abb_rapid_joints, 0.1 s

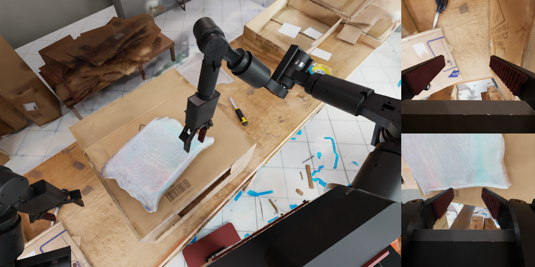R joints -17 80 69 -85 68 122 60, 353 -3 440, -8 22 -97, 29 -93 -23, 60. L joints 51 71 -96 -112 -48 142 -50, 371 478 319, -1 1 -100, 5 -100 -1, 86. Camera 28 137 1110, 45 -23 -86, -46 -89 0
T_ROB_R: MoveAbsJ [-17.1,79.6,68.7,-85.3,68.1,121.5,59.9], vmax, fine, tool0;
T_ROB_R: g_MoveTo 60.4;
T_ROB_L: MoveAbsJ [50.9,70.8,-96.1,-112.5,-48.1,142.2,-50.5], vmax, fine, tool0;
T_ROB_L: g_MoveTo 85.6;

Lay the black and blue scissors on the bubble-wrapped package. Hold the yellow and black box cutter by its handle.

T_ROB_R: MoveAbsJ [-27.7,73.9,80.3,-90.6,63.7,124.5,50.9], vmax, fine, tool0;
T_ROB_R: g_MoveTo 62.2;
